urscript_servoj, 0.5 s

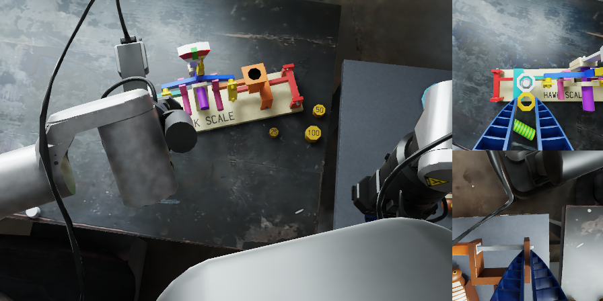R joints -67 -86 94 -130 101 -56 -9, 180 -266 74, -21 8 -97, 36 93 0, 8. L joints -69 43 -70 -111 39 85 7, 440 72 139, 52 0 -85, -2 -100 -1, 25. Camera 126 7 869, 28 -7 -96, -23 -97 0
servoj([-1.1778, -1.5084, 1.6416, -2.2670, 1.7600, -0.9707, -0.1581]) # right
rq_move(236) # right
servoj([-1.2036, 0.7446, -1.2198, -1.9361, 0.6879, 1.4873, 0.1207]) # left
rq_move(192) # left

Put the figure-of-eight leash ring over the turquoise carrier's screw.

rq_move(255) # right
servoj([-1.1913, 0.7359, -1.2327, -1.9237, 0.6700, 1.4754, 0.1180]) # left
rq_move(255) # left
